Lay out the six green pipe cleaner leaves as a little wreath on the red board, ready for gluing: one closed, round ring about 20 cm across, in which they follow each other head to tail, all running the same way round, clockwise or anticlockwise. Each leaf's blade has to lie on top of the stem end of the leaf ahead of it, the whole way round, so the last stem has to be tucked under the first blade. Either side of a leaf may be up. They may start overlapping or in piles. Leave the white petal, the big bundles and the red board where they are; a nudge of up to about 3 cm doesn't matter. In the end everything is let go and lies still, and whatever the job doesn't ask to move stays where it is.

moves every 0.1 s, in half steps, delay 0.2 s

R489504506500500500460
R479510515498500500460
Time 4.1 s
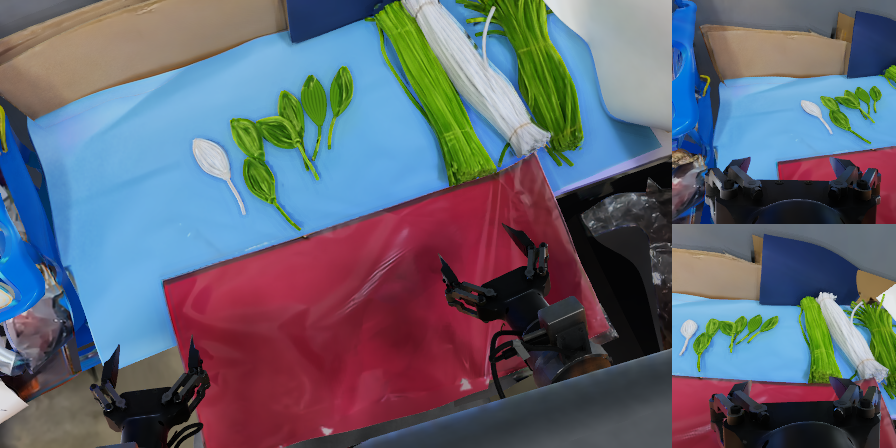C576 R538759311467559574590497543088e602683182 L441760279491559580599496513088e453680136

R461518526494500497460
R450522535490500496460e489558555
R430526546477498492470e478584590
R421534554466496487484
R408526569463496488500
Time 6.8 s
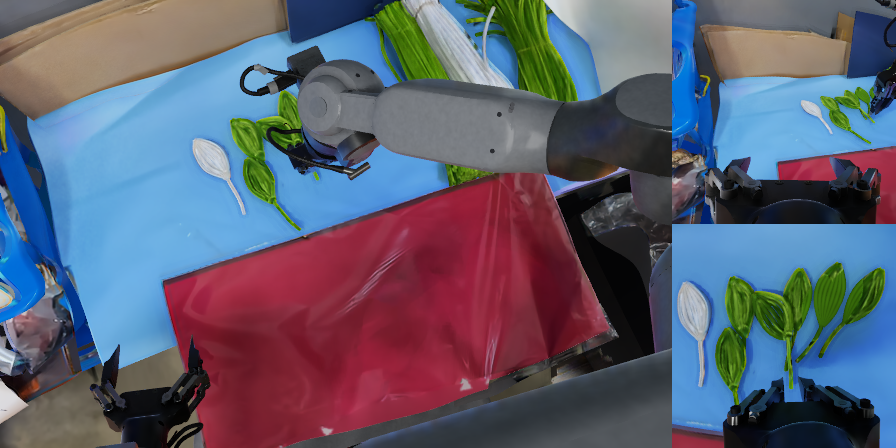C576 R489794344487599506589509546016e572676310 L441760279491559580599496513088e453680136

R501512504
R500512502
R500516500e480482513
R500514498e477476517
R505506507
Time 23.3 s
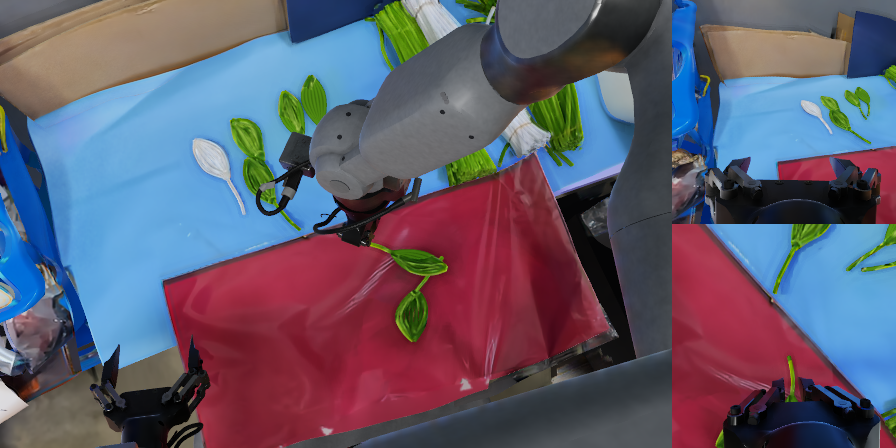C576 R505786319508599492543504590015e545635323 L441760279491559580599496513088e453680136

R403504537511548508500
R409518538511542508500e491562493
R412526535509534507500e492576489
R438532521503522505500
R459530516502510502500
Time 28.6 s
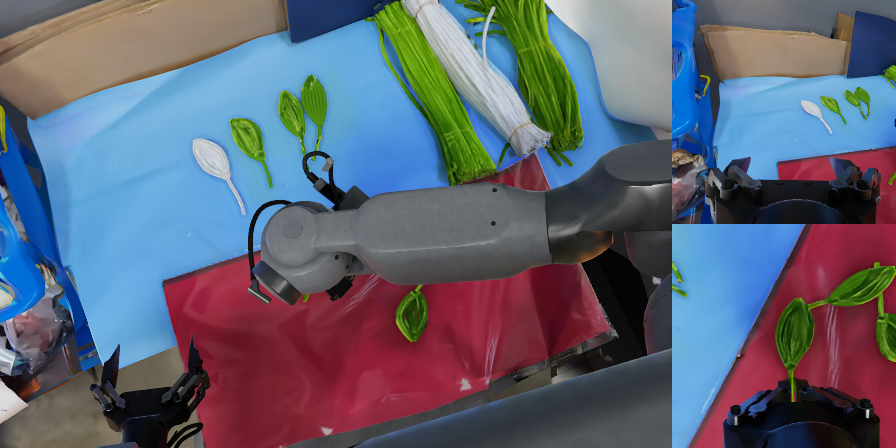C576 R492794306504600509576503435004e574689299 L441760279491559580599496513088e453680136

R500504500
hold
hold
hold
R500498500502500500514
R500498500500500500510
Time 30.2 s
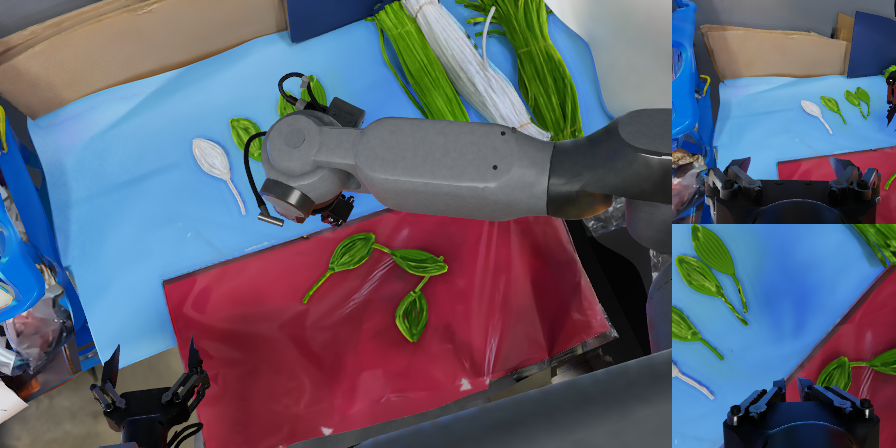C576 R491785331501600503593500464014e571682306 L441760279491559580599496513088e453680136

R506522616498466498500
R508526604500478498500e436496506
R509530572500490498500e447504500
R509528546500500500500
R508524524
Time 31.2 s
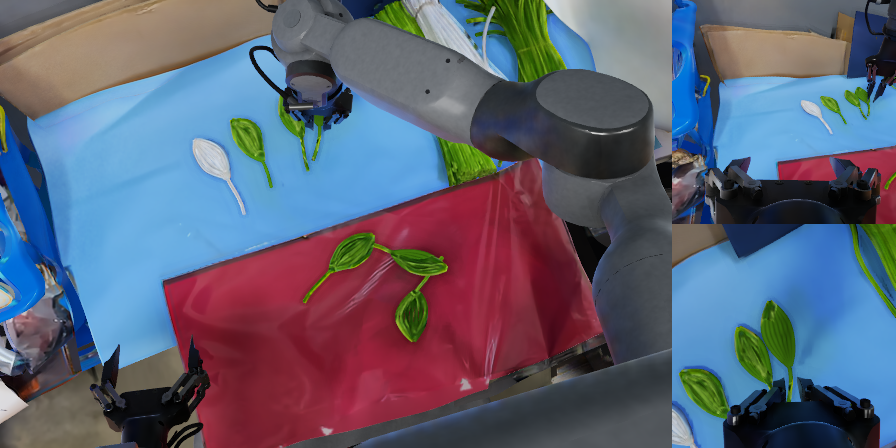C576 R490795360499600500600501492014e554678310 L441760279491559580599496513088e453680136

R502506500
R502512500
R502514498
R502514498
R502514500
R500512500e483494503
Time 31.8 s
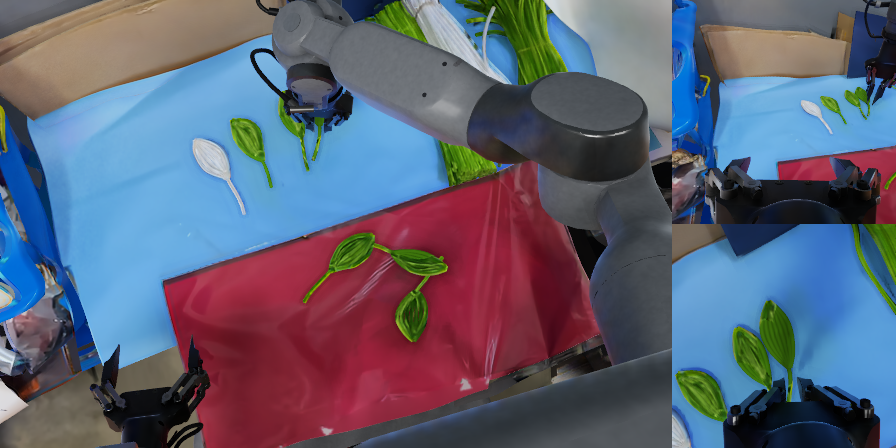C576 R491797360499600501600501492014e553679309 L441760279491559580599496513088e453680136

R502510500e487492504
R503504507
R501504504
R500500500
R500500500
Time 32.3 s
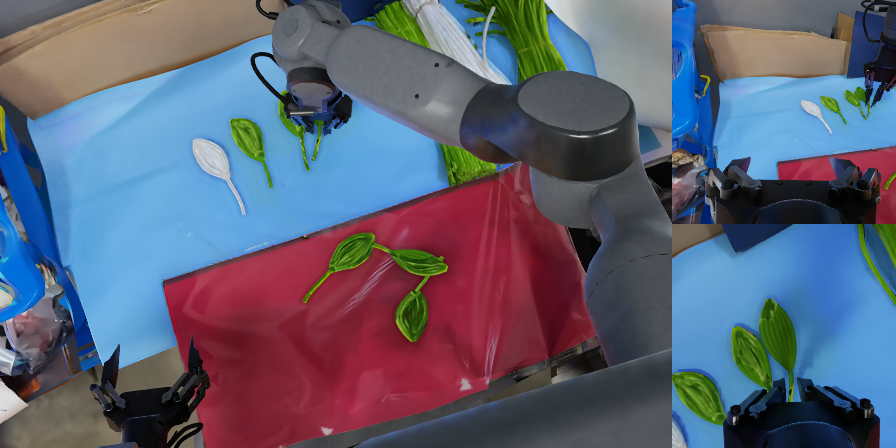C576 R490799360499600500600501492014e551678310 L441760279491559580599496513088e453680136

hold
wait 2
R500502500500500500486
R500504500500500500486
R500502500500500500493
hold
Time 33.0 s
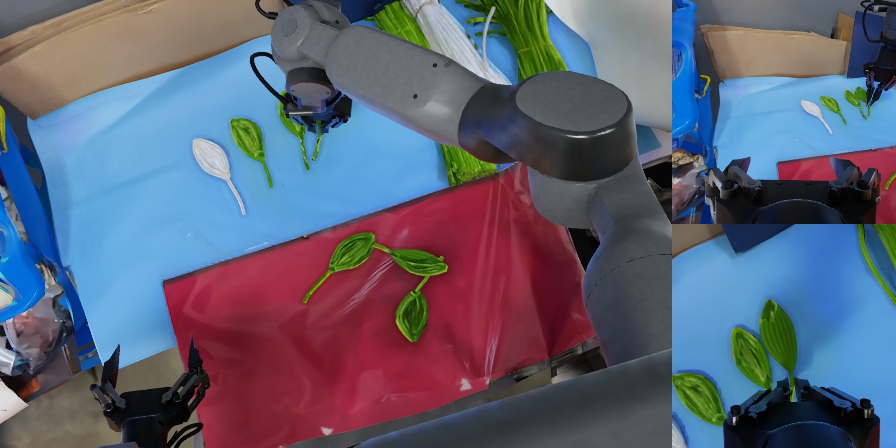C576 R490799360500600501600501492005e551678310 L441760279491559580599496513088e453680136

R500488498
R500474498
R498454486
R495442469
R492446432499492504496
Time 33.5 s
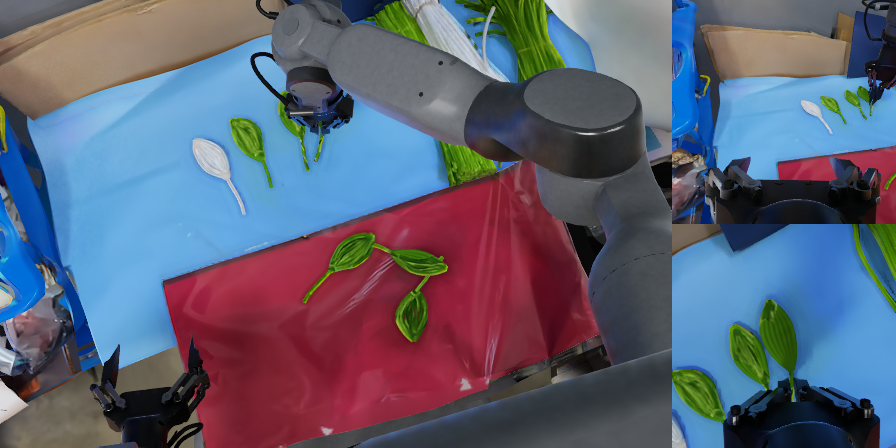C576 R492795359501600500600499491005e556677310 L441760279491559580599496513088e453680136

R490450405499488506496
R494462380499484506496
R495472364499482506496
R498484358497482506496e563524469
R498488358497482506496e554530466
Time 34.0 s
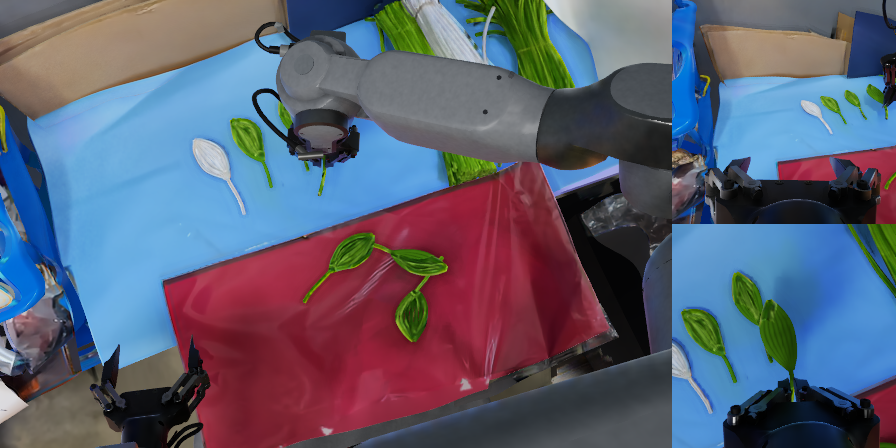C576 R492784336498600501600502499005e573676309 L441760279491559580599496513088e453680136

R500494360499484506496
R500498360499482506496
R503508361497482506496
R505514367497484506496
R505520389499490504496
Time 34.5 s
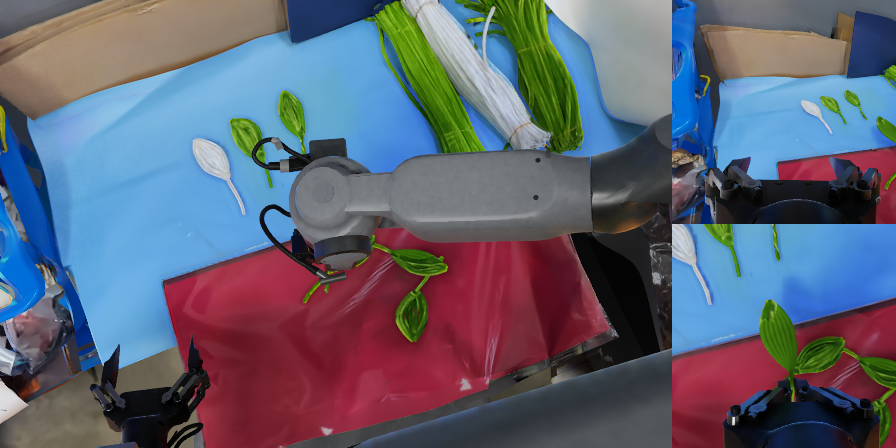C576 R493784302494600500599506514005e583682303 L441760279491559580599496513088e453680136

R505524406500494502496
R502524438
R499524457
R498522486
R501520494
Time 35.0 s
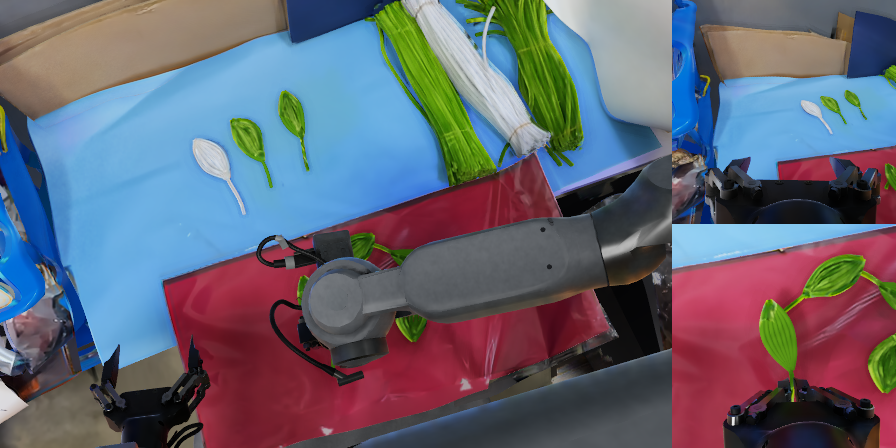C576 R494790282492600499598508519005e584687298 L441760279491559580599496513088e453680136

R502514500
R500510500
R498506500
hold
hold
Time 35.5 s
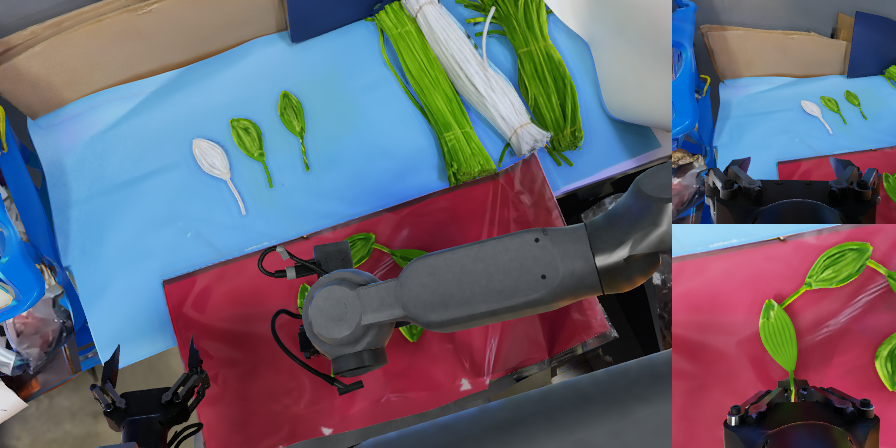C576 R494794281492600499598508519005e584688297 L441760279491559580599496513088e453680136

hold
R500498500500500500514
R500498500500500500510
R500484502500500500507
R500472502
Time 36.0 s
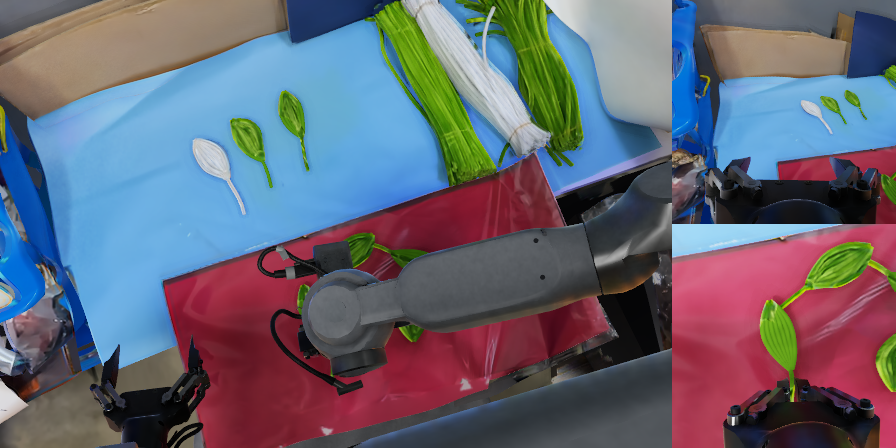C576 R494794281492600499598508519013e584688297 L441760279491559580599496513088e453680136

R494462525
R493460547
R487466581
R487474597504500503500
R485486621506502503500
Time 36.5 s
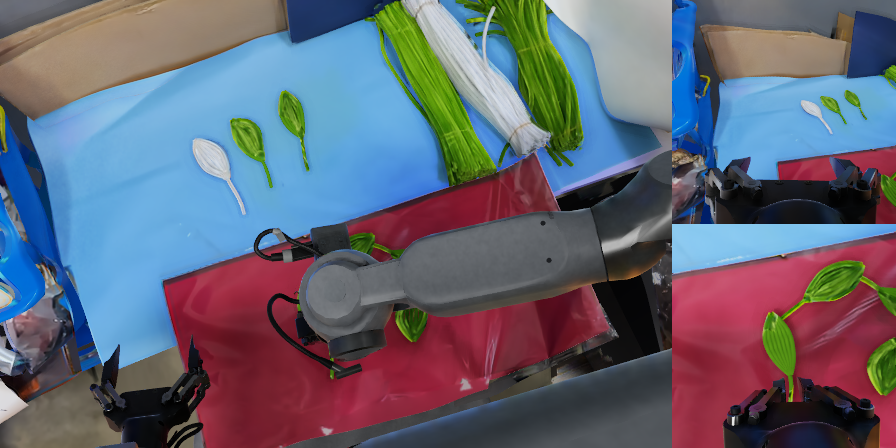C576 R493786287493600498598508520014e584685300 L441760279491559580599496513088e453680136

R486492629506504503500
R485498637506504503500
R485502633506504503500
R487506636506504501500e472500510
R487510634506504501500e464504509
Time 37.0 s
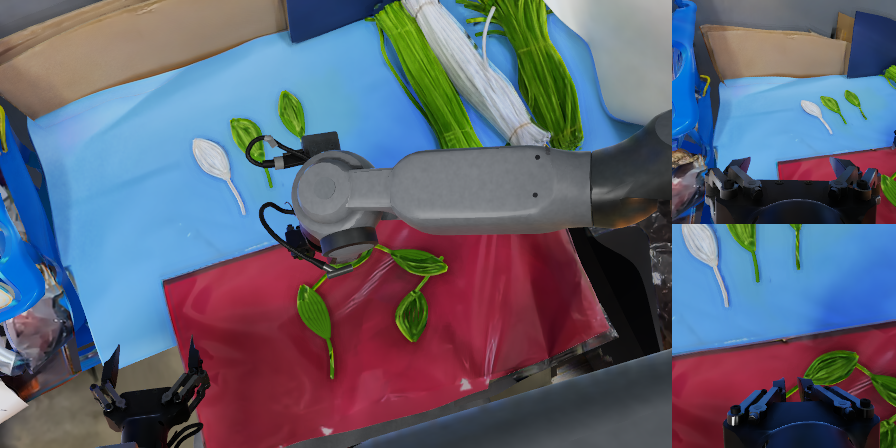C576 R489785317489599502598510520014e580679305 L441760279491559580599496513088e453680136

R486516625506506503500
R491520622506504501500
R494520606
R496522588
R500524563502504500500
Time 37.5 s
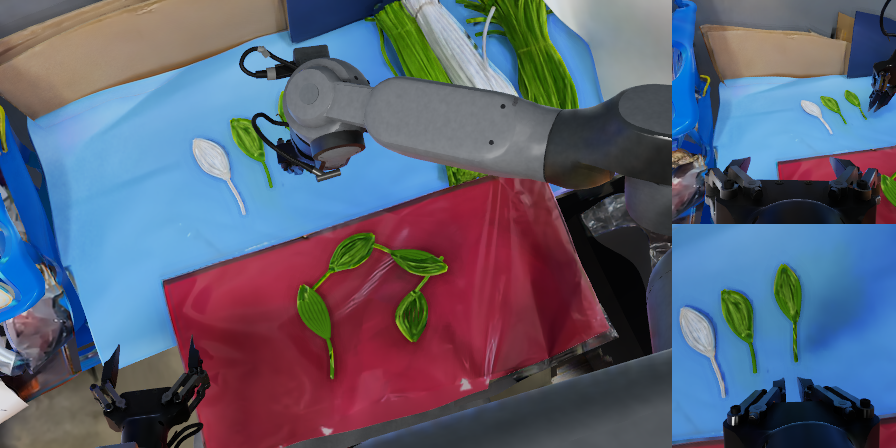C576 R485789346488599506597511519014e571679308 L441760279491559580599496513088e453680136

R503522543
R505520519e480486511
R503518509e484484512
R503508509
R501500506
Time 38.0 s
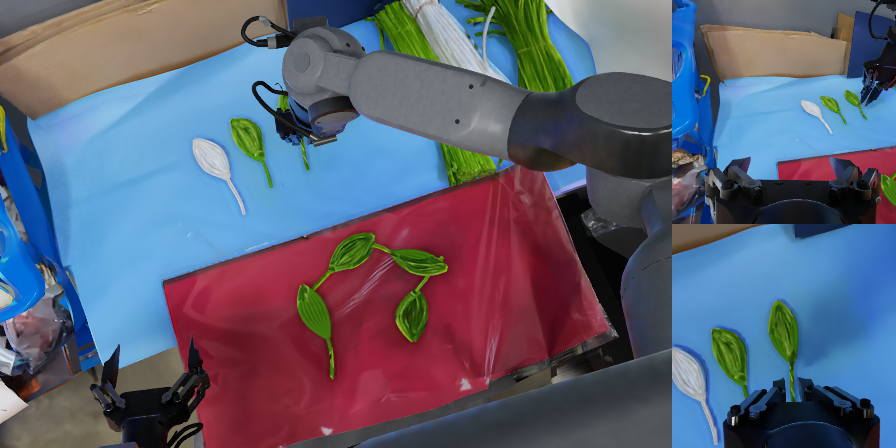C576 R484795355487599506598511518014e563678310 L441760279491559580599496513088e453680136

R499496504
R499496504
R500498502
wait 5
R500506502
R498512502
R498512500
R501514496
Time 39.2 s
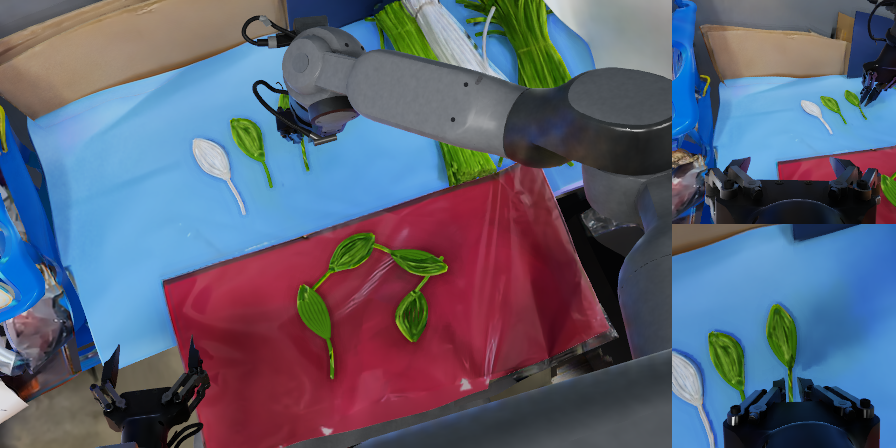C576 R484796356487599507598511518014e562677311 L441760279491559580599496513088e453680136

R500516498e487490506
R500514498e484486510
R501506504
R499504504
R498506500
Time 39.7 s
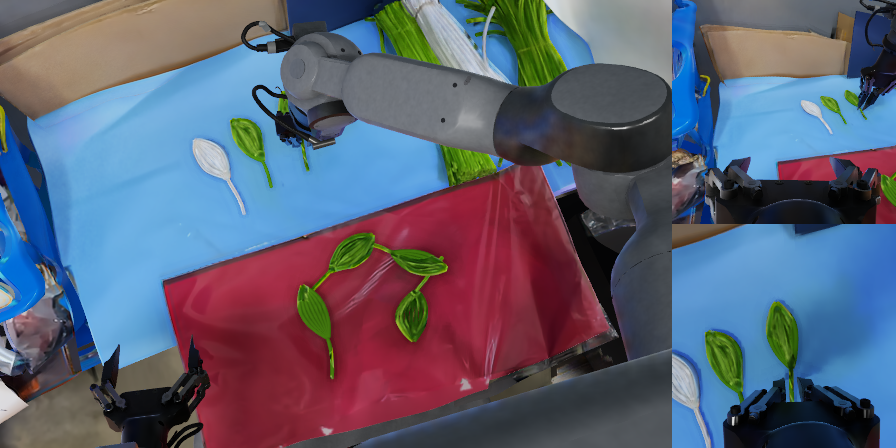C576 R484798356488599507598511518014e559676311 L441760279491559580599496513088e453680136

R498508500
R500500500
R500500500
hold
hold
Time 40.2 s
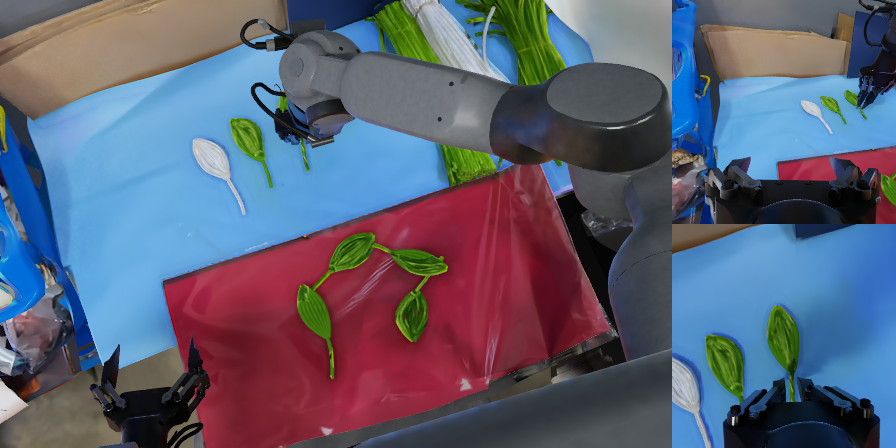C576 R484798356488599507598511518014e558676311 L441760279491559580599496513088e453680136

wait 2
R500502500500500500486
R500504500500500500486
R500504498500500500493
R500502498
R501488496
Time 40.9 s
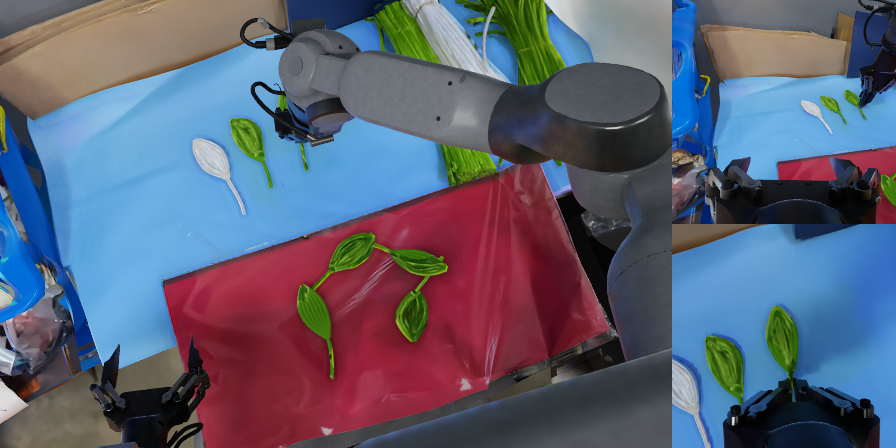C576 R484799357488599507598511518003e559676311 L441760279491559580599496513088e453680136

R501474496
R502454484500498502497
R507444471500496502497e550462518
R514446435500482502497e562458516
R522450408500466500497
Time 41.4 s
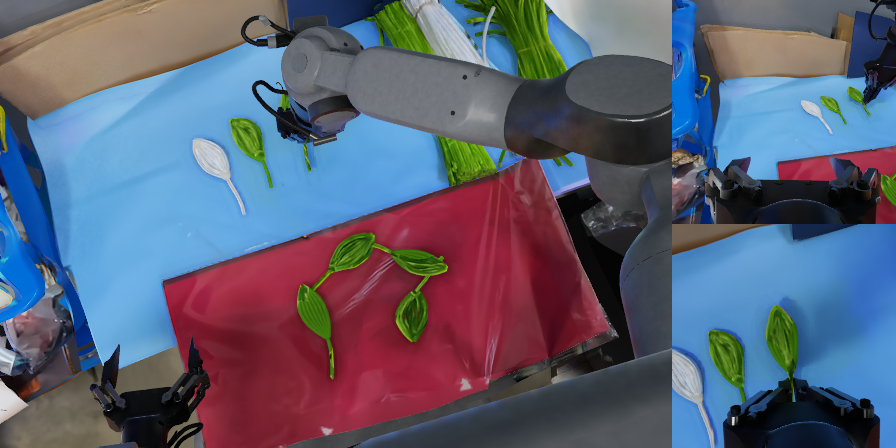C576 R486791353488599506598511518003e565672313 L441760279491559580599496513088e453680136

R530464383496456499497
R532470375496450501497
R534478372496448501497
R534484370496448501497
R534488370495448503497e534464503
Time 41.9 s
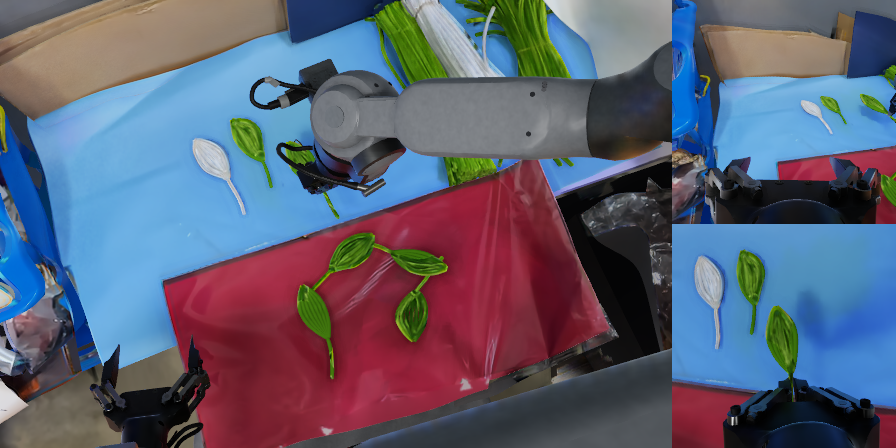C576 R495783327487599500584511553003e581664314 L441760279491559580599496513088e453680136

R538492370495450503497e528462504
R540498375495450503497
R538502370495450505497
R540510373495452505497
R543514369495452507497e499486506
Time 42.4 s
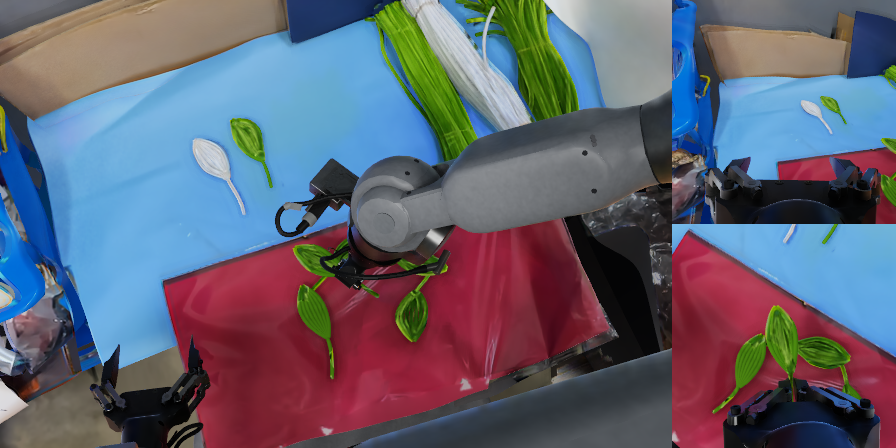C576 R504782297485599491552515584003e588658314 L441760279491559580599496513088e453680136

R538520388495466505497e486490510
R530522412498480502497
R517524440500490502497
R513524453
R507522479e463494516
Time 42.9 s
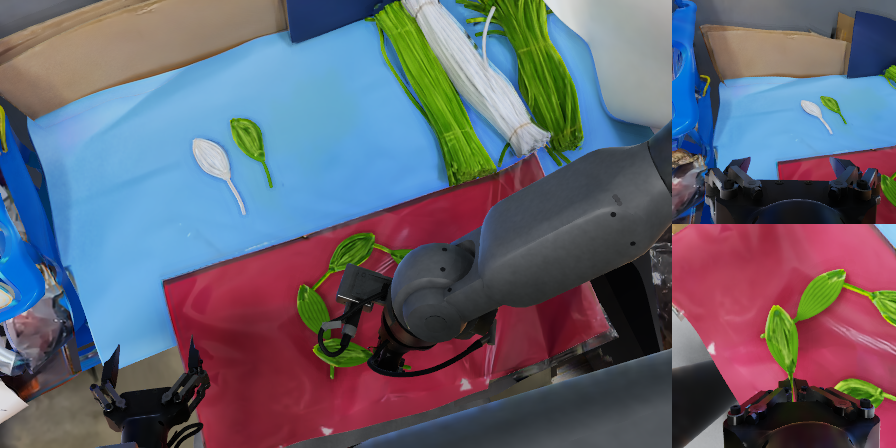C576 R512787273485598485527518594003e587657314 L441760279491559580599496513088e453680136

R504520490e452486523
R503514507
R504510503
R500504500
Re485494506
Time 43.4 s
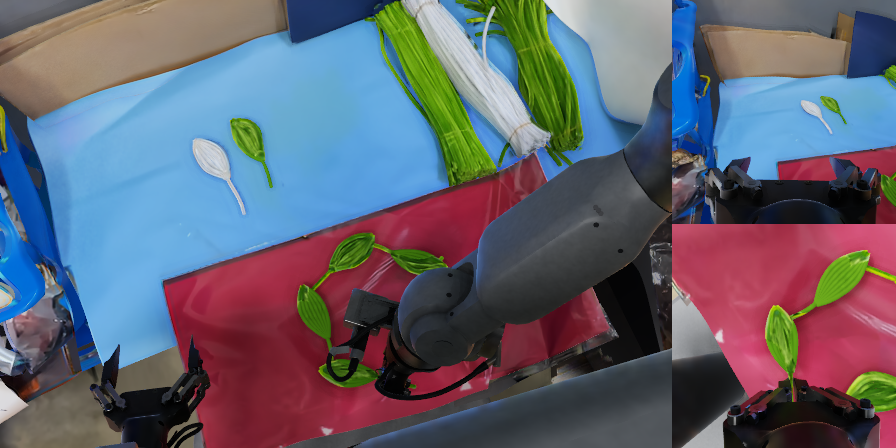C576 R513791270485598485527518594003e582658316 L441760279491559580599496513088e453680136

Re485494506
hold
hold
hold
hold
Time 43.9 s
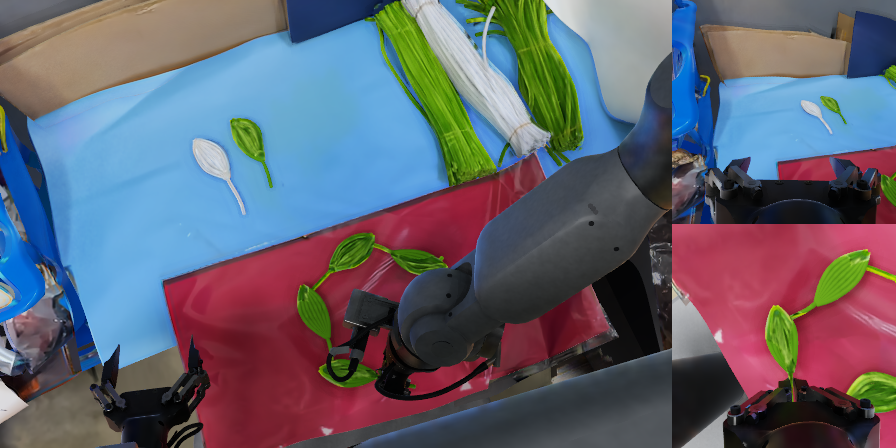C576 R513792270485598485527519594003e581657317 L441760279491559580599496513088e453680136

R500500500498500500514
R498498500500500500511
R499484504500500498508
R498470500e486468514
R484464528500504500500e481456517
R472464548502506500500
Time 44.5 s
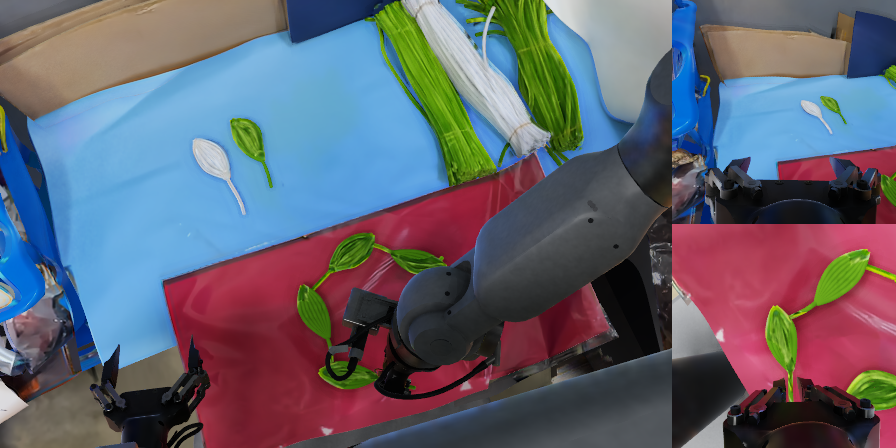C576 R513789270485598484528519594013e580655318 L441760279491559580599496513088e453680136

R457472578505518497500
R444480599507528493500
R433490619511538492500e453486513
R430496625511544492500e446494512
R429502631511546492500
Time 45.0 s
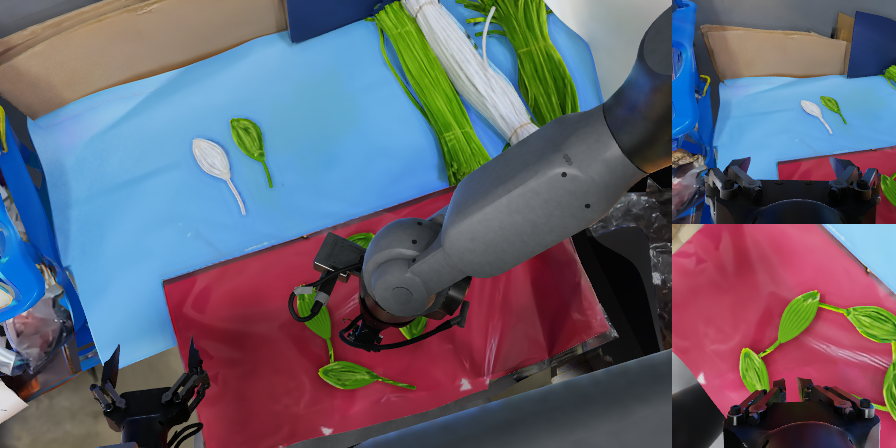C576 R502783289488599490547514587013e574649320 L441760279491559580599496513088e453680136

R431506631513546494500
R432512627513548496500
R434516625513548496500
R434520625513546496500
R435522621512546498500
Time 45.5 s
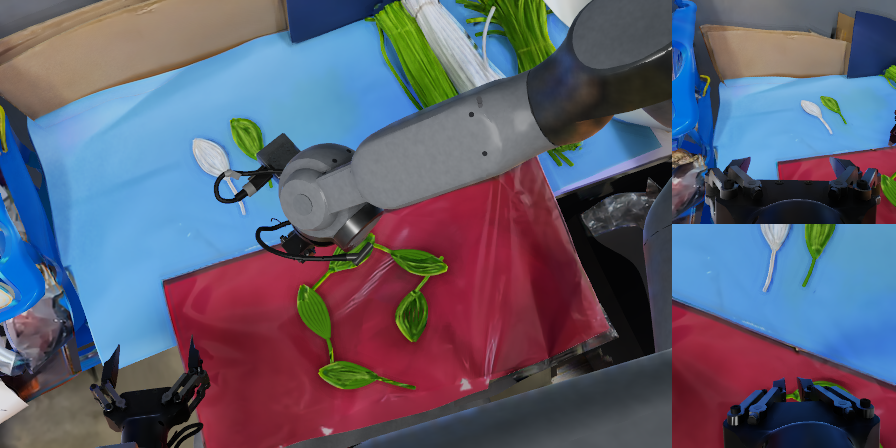C576 R485785320494600505580502561013e560653321 L441760279491559580599496513088e453680136

R447526607510538500500e451562476
R458526591508526499500e458562473
R472530560504516499500
R479526541502508500500
R492524523
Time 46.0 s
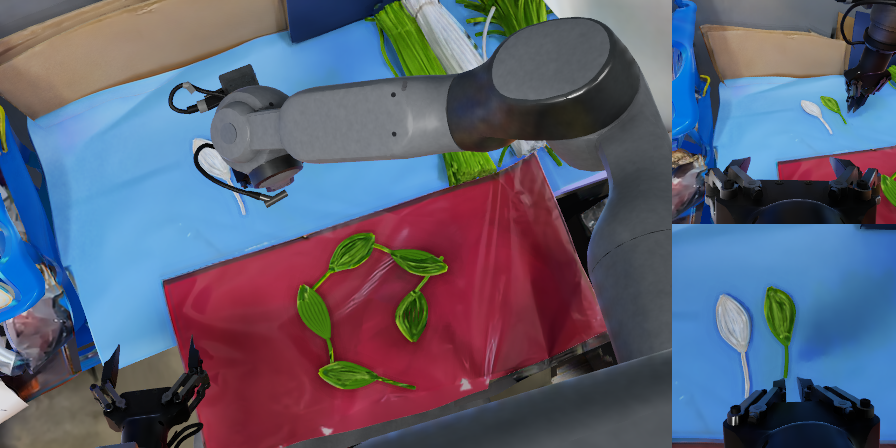C576 R472791343498599514593497537013e547664317 L441760279491559580599496513088e453680136

R500520512
R500512502
R500506498e503512494
Re505510497
hold
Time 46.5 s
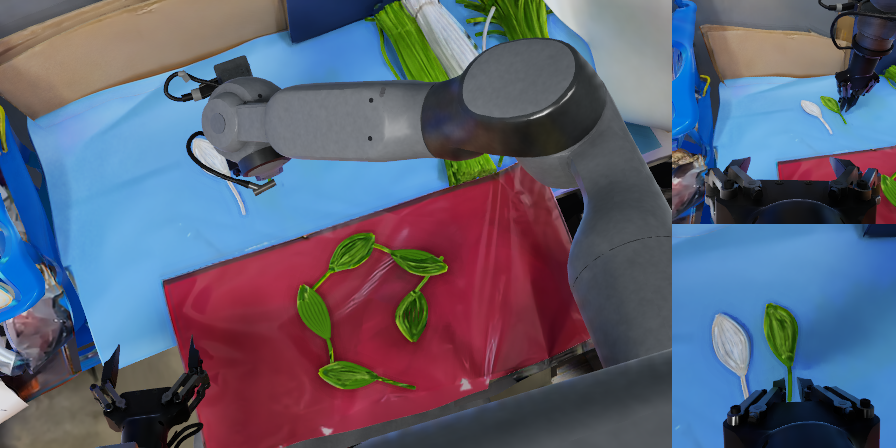C576 R471795346498599514593497536013e543667315 L441760279491559580599496513088e453680136

hold
hold
R502506502
R500512502
R498512500
R498512498
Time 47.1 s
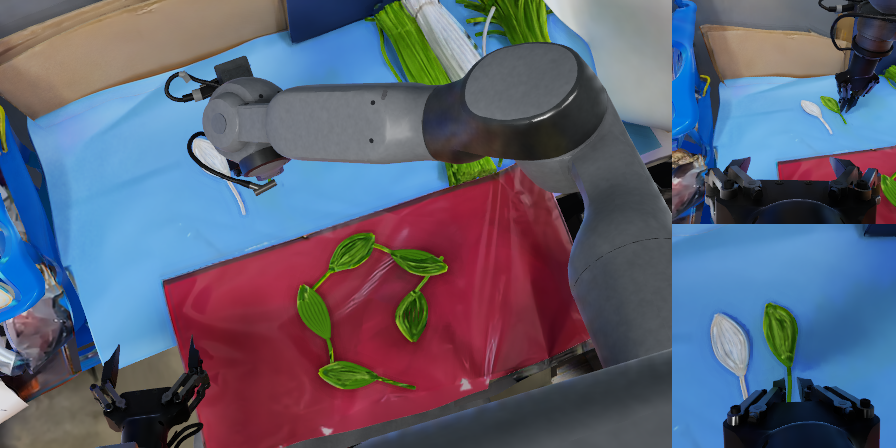C576 R471796346498599514594497535013e543668314 L441760279491559580599496513088e453680136

R500516500
R500514500
R500508500
R500506500
R500506498e503512494
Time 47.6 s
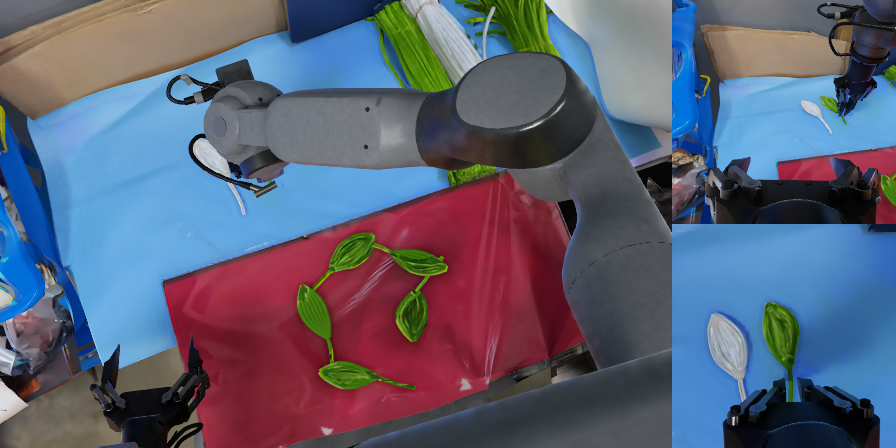C576 R471799347497599514594498535013e542670313 L441760279491559580599496513088e453680136

R499506496e501514492
R500500500
R500500500
hold
hold
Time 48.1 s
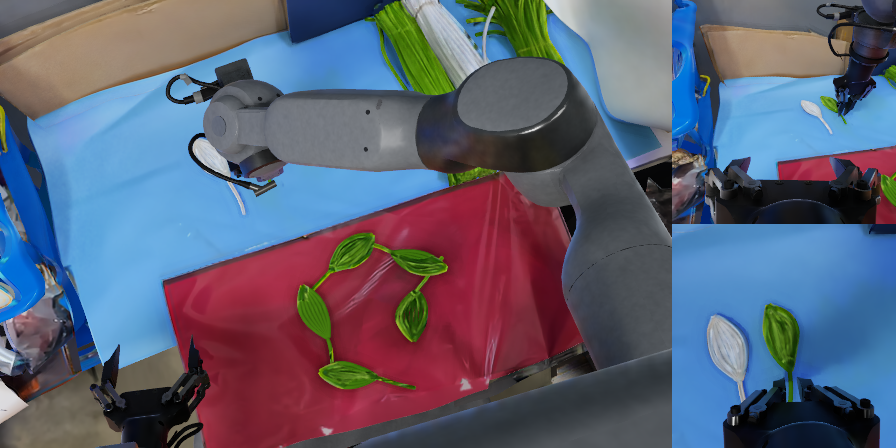C576 R471799347498599514593497536013e542671312 L441760279491559580599496513088e453680136

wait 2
R498502498500500500486
R498504498500500500486
R498502500500500500493
hold
R500488498
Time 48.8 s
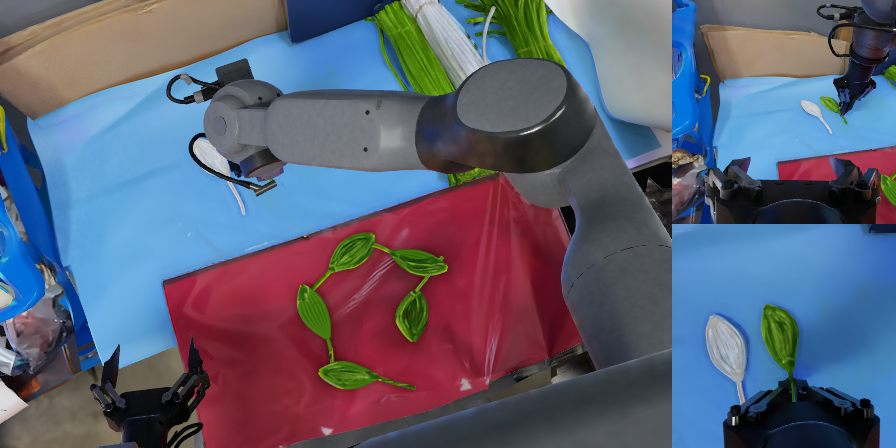C576 R471799347498599514594497535003e542671313 L441760279491559580599496513088e453680136

R500474498
R510452489500496500497
R519440481500492500497
R533444459498474500497
R541452444494458499497e572460521
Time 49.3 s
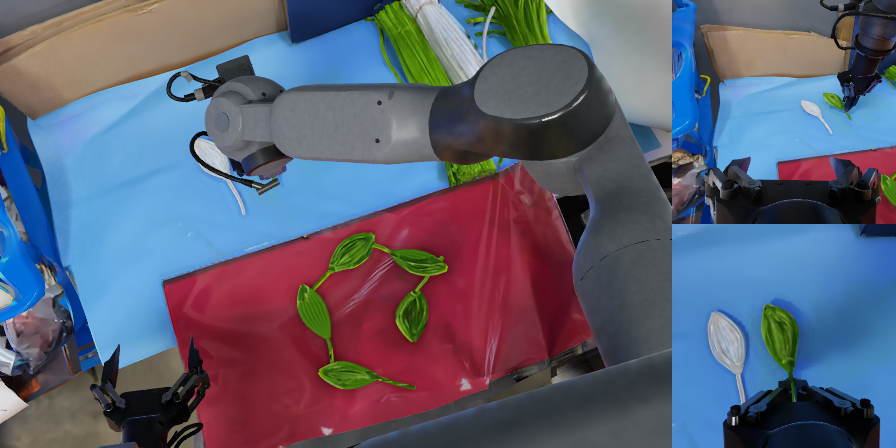C576 R474792345498599514593496537003e548667315 L441760279491559580599496513088e453680136

R548468439492450497497e562458518
R545476442494450497497
R545480444494450499497
R549484445494450499497
R551488447494450499497e520436515
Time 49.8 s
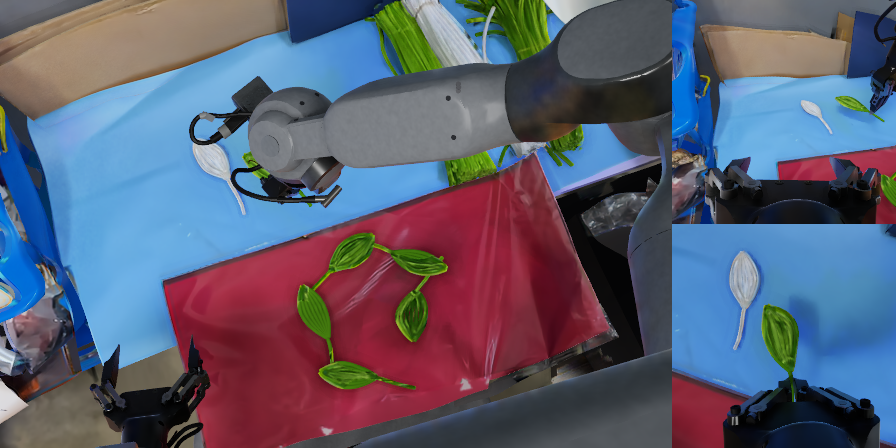C576 R485784331495600507569498572003e562656320 L441760279491559580599496513088e453680136

R547490445494450499497e508430515
R552488451496450499497
R555492446494450501497
R555496446494450501497
R553496446496452501497e489440508
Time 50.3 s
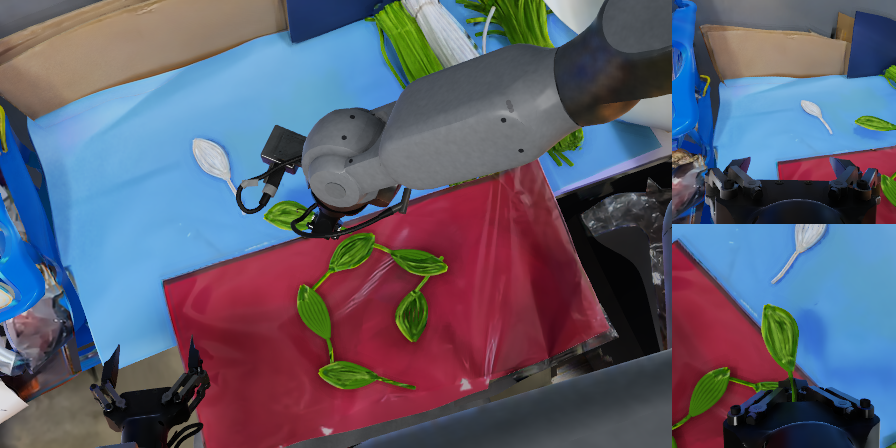C576 R498781318493600499530503595003e567643322 L441760279491559580599496513088e453680136

R551498445495452503497e476434508
R555498448495448503497
R557502448495450503497
R553502448495452505497
R553504446495452505497e479468503
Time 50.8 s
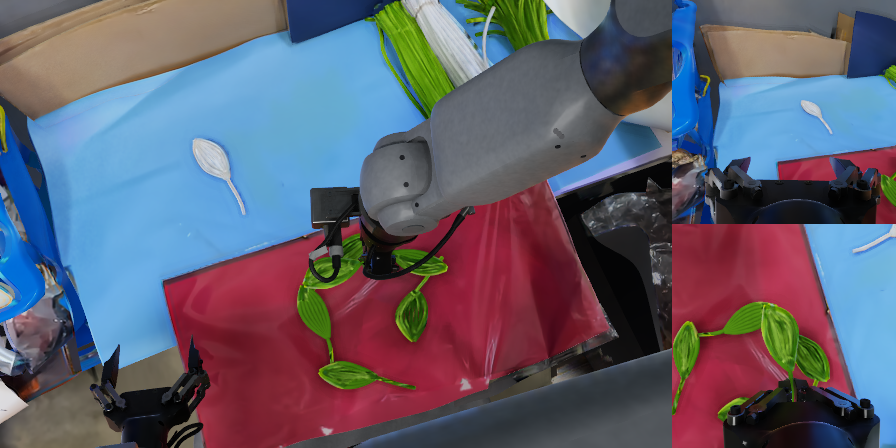C576 R510781305491599492484507598003e566632324 L441760279491559580599496513088e453680136

R555506448497452506497e477472503
R555508446497450508497
R558510442495452507497
R558518440495462505497
R558524440497472504497
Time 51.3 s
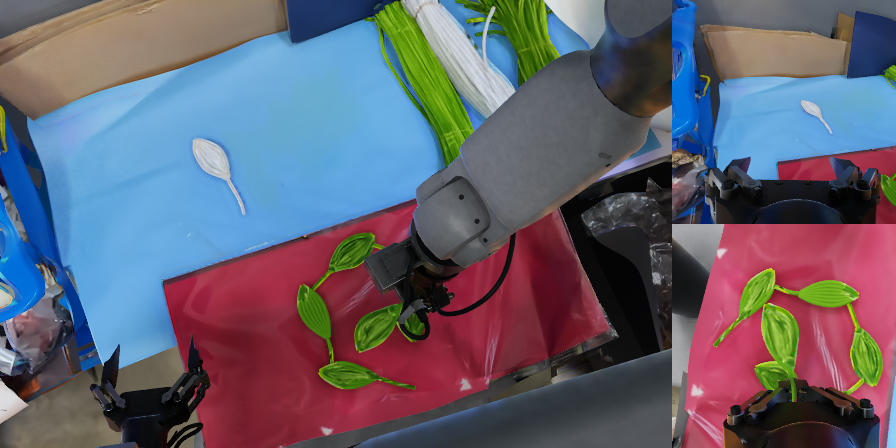C576 R523784292489598484442507581003e564629324 L441760279491559580599496513088e453680136

R546528451498486502497e516530499
R532526464e518532499
R514522486
R507518497
R502514502
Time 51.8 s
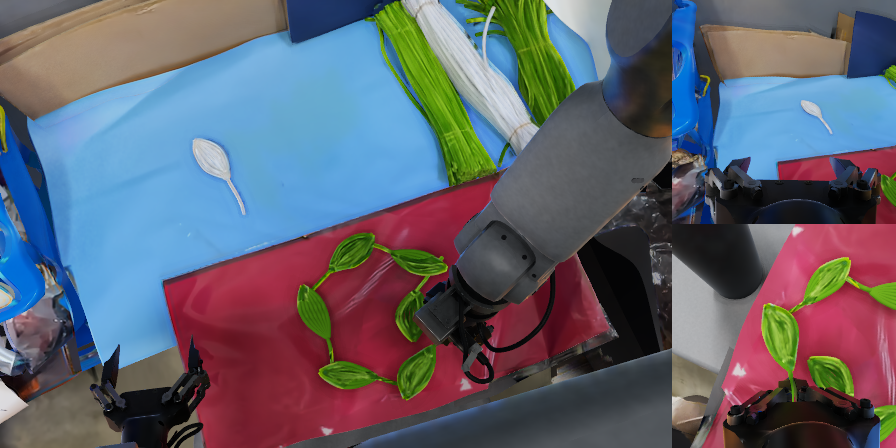C576 R532790282489598481432507573003e565633324 L441760279491559580599496513088e453680136

R500510502
R500506502
hold
hold
hold
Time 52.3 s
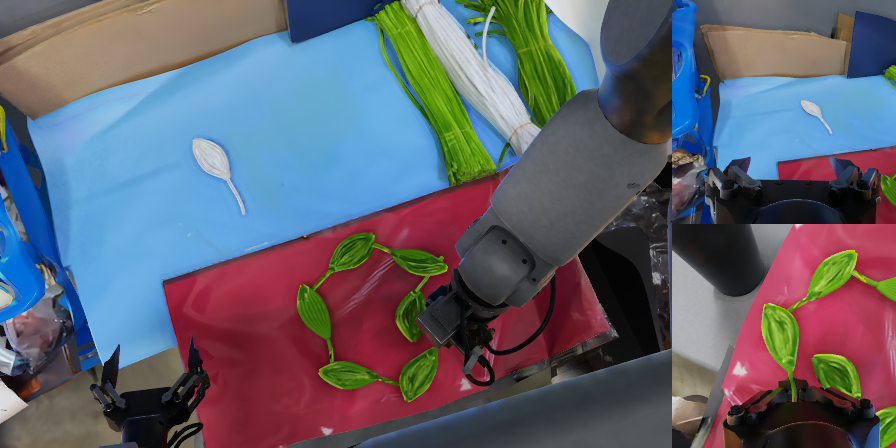C576 R533792282490598481432507573003e565636324 L441760279491559580599496513088e453680136

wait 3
R500498500500500500514
R500496500500500500511
R500486500500500500508
R500476500
R498466516502498498500
